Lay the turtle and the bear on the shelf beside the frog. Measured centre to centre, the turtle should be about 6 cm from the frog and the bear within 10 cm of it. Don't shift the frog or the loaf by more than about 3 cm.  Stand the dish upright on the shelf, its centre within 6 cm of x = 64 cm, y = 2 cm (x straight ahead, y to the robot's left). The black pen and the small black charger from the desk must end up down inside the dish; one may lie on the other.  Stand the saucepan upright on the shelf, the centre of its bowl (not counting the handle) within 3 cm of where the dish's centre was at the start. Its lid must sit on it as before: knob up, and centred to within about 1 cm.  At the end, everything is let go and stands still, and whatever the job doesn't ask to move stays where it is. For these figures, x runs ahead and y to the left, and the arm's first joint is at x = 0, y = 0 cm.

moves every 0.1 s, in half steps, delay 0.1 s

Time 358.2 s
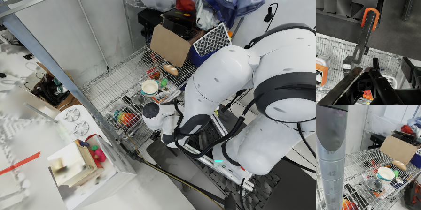C563 R511713306513599503450509414040e569554294

R528486442496498494500
R528488444496498494500
R524488448498496494500
R515486463
R508486469498498496500
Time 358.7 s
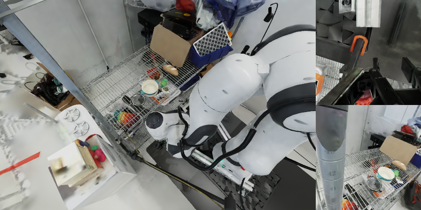C563 R517714295517599501453509412040e571553289

R504486474
R502488476
R500488478498500496500
R499488480
R497488482
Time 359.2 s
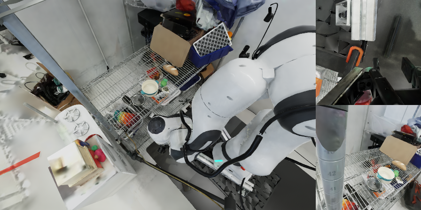C563 R520714291519598501454510412040e572552288

R495488482
R495486482500500498500
R491486487
R489486491
R486486495
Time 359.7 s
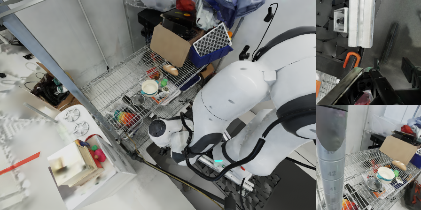C563 R522714289520598501455510411040e572552287

R486486495
R486486495
R486488497
R486490499
R490494499
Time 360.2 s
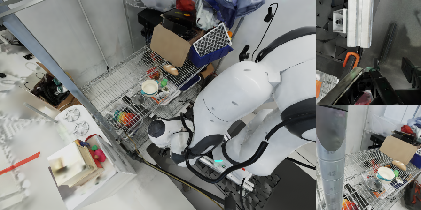C563 R521712288520598501454510412040e573552286

R494498500
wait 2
R500504500
R500504500
R500504500
hold
R500504500
hold
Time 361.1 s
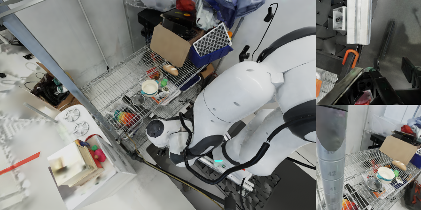C563 R520712288520598501454510412040e574551285

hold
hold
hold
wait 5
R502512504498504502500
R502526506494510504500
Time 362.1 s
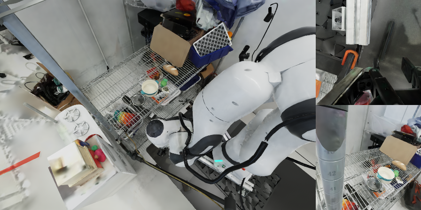C563 R520712288521598500454510412040e572552287

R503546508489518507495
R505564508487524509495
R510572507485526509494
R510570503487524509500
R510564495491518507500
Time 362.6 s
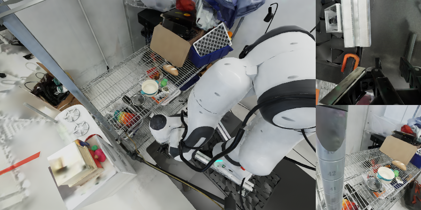C563 R521721291516598492443502418033e566556293

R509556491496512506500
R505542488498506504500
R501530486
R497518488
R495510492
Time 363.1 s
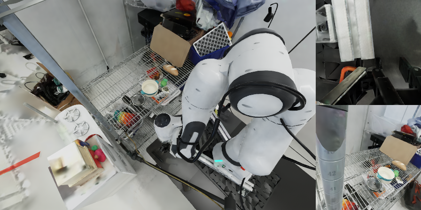C563 R523729291515598487440499420033e559561299

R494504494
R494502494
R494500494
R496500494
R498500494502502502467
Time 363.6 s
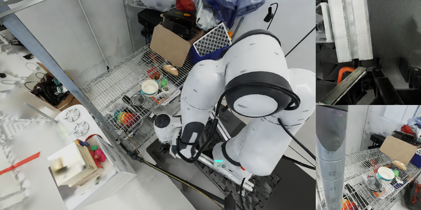C563 R522729290514598488440499420033e558562300

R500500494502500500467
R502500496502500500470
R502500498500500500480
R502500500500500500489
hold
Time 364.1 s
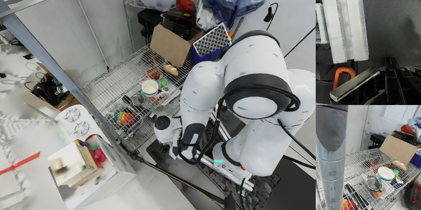C563 R522730290514598489440499420000e558562299

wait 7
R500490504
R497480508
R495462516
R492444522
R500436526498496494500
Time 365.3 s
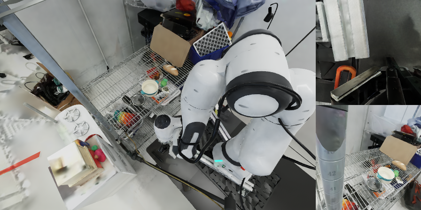C563 R520728291512598488439498421000e560560299

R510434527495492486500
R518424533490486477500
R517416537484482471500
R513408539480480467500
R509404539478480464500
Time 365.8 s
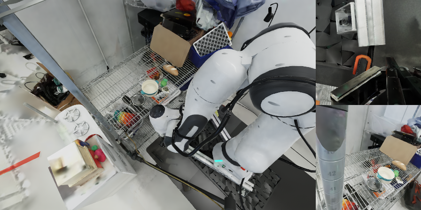C563 R524717298526595484444502417000e569555297

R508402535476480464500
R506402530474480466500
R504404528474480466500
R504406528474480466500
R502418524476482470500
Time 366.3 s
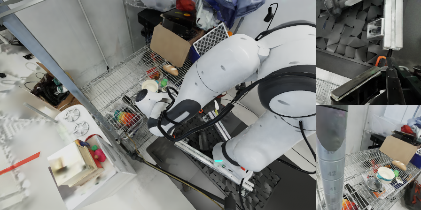C563 R527701306548585478455503411000e572554297

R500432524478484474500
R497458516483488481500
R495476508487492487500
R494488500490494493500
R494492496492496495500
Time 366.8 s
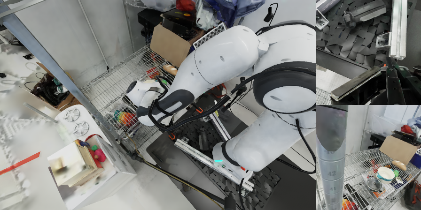C563 R528693310557578476459501409000e571555299

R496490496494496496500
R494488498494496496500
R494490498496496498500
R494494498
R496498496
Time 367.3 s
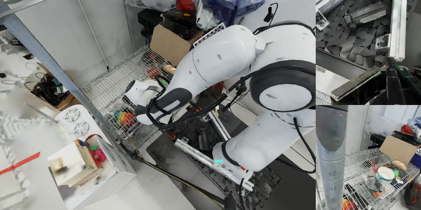C563 R528692310559577475461500408000e570556300

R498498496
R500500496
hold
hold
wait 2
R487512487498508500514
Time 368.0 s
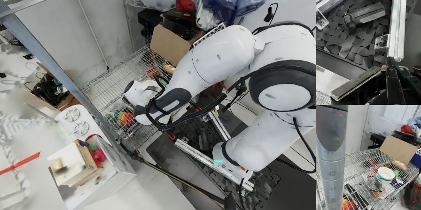C563 R527692309559576475461499408000e569556300

R472526476498514500505
R453542461496524500511
R436556445494532502500
R428564441492536501507
R424568440492538501509
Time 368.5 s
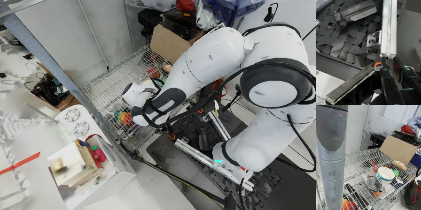C563 R522697304557575468453498412015e565560304

R422568442492540501509
R420566444494540502507
R422564446494540502509
R429558451494536502509
R437550457496532502507
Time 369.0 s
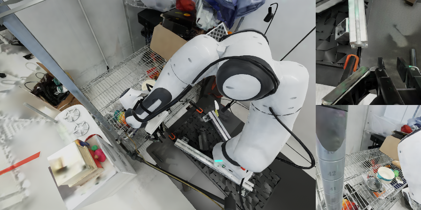C563 R511708294550574455438494422033e557567311

R446544464496528502500
R456532475498524500500
R461528479498522500506
R465524481500520500506
R469522484500518502500
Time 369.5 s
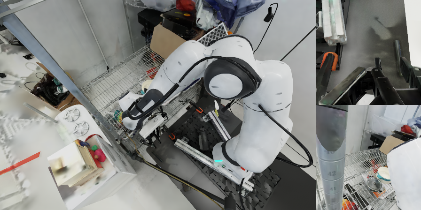C563 R505713289546572448430493428039e552573314

R471520484500518502500
R473518486500518502500
R473518486500518500500
R473518486500516500500
R477516488502514500500
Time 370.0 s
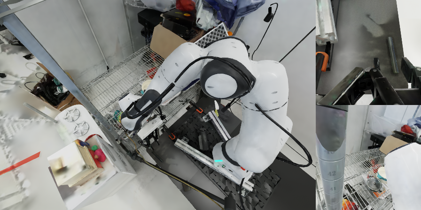C563 R502715287543572445427492432039e551575315

R481514491502512502500
R484510495502512502500
R486508495502512500500
R488506497502512500500
R488506497502510500500
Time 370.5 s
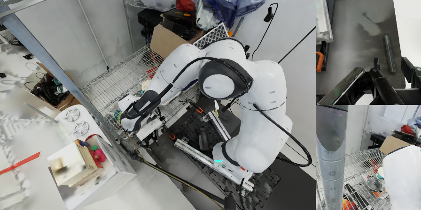C563 R501716286542572445426492433039e550576316

R492506499502508500500
R496506500
R498504500
hold
hold
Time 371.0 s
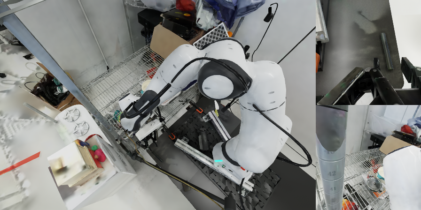C563 R499717286540572444423492436039e549576316

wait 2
R507514486
R512528475
R517546459
R523556452
R525554454
R525546462
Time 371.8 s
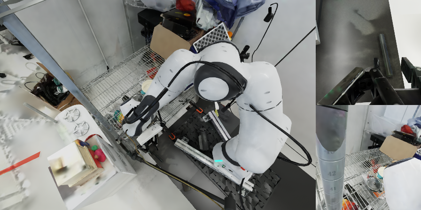C563 R501724280540573444424492436039e547578316

R520530475
R515518485
R509508493
R506502496
R506502496
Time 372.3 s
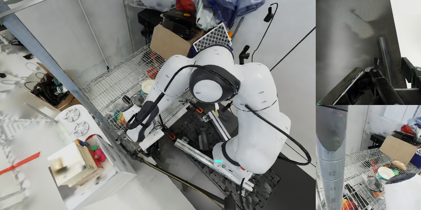C563 R503728277540572444424493436039e545581316

R506502496
R506502496
R506502496
R506502496500500502461
R506502496500500502461
R506504498500500502464
R506500498500500502474
R508500499500498502483
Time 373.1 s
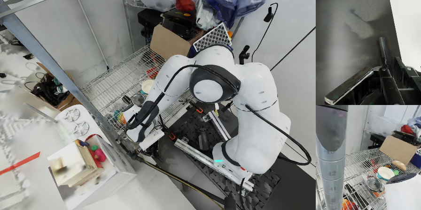C563 R503728277540573444423493436010e545581316

R508494499498498500491
R508494499498498500491
R508494499498498500491
R508494501
R508494501
R506494500
R506494500
R505482516
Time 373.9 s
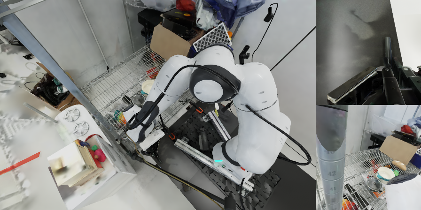C563 R504728276540572444423493436010e546580316

R502468532
R500454552
R499440564
R500448552
R499462536
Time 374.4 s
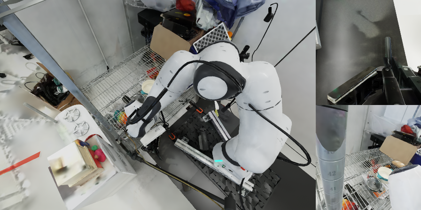C563 R504723283539572443423491437010e548578316

R499478518
R499486508
R500490506
R500492506
R495494508
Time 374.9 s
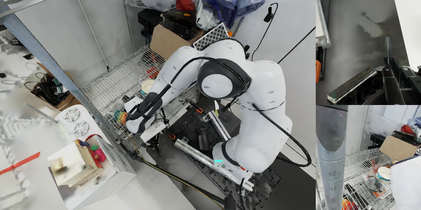C563 R505721284539572443423492437010e550576316

R495496508
R496498506
R498502504
R500504502
R502504500
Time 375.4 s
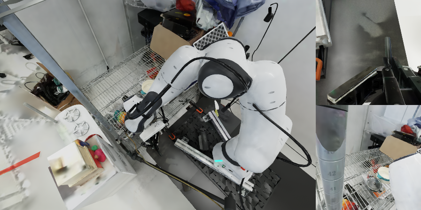C563 R504720285540572443424492436010e550576316

hold
hold
hold
R496494524504500502491
R494486550506500504491
R489478575508500507491
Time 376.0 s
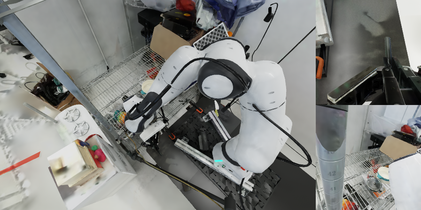C563 R504720287540573445424492435010e551575316

R488470589507500509491
R487464595507500509491
R491470572506500506491
R491472570506500506491
R491476574506500506491
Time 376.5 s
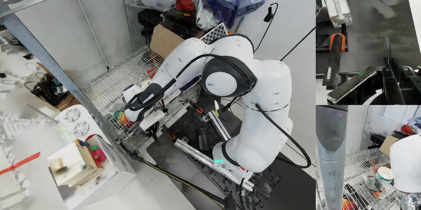C563 R502716303537578449424493435010e554573316

R490474584506500506491
R493478568504500506491
R491478572506500506491
R491480576506498506491
R488478585508498507491
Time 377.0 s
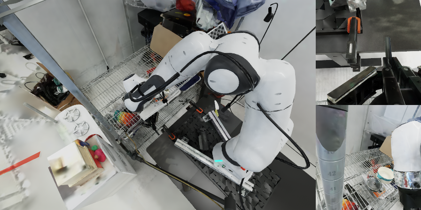C563 R500712317534581453425494435010e556572317

R491482568504498506491
R491482572504500506491
R491484576506500506491
R488484585505498508491
R491488568504498506491
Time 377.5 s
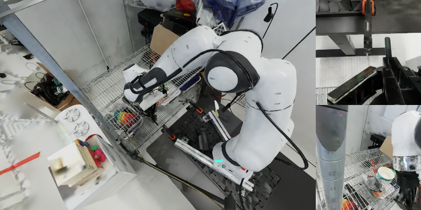C563 R498709332531585457425495434010e557572319

R489488571504498506491
R489492577504498506491
R486492587505498508491
R487498569504500506491
R487502573504500506491
